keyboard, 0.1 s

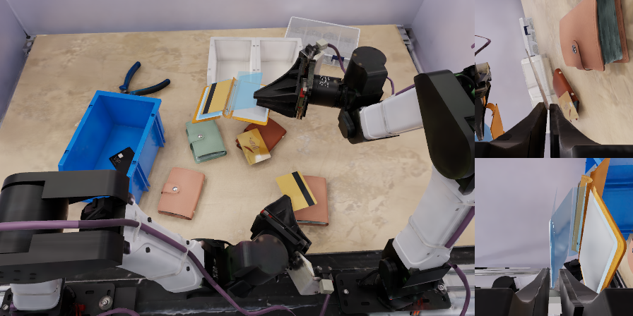R 45 500 450, -98 0 20, 0 100 -2, 8. L 94 616 277, 65 33 69, -23 95 -23, 2. Camera 702, 0 85 53, 100 0 0

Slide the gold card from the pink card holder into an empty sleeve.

R> x4 L> a13 r9 i1 e1 x1
